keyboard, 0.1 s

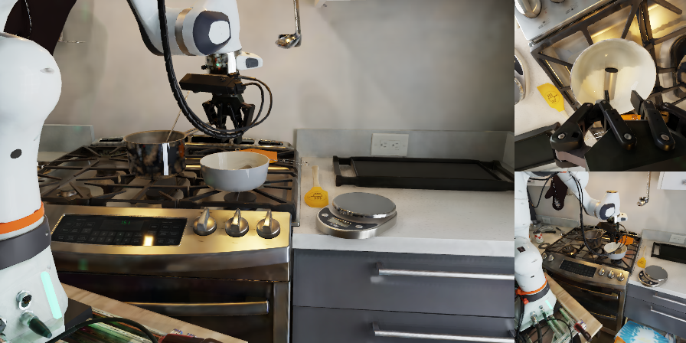R -67 242 1054, 6 99 15, -87 -2 49, 41. Camera 414, 0 30 95, 100 1 0

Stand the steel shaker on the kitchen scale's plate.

> d2 f9 w3 k3 j2 z7
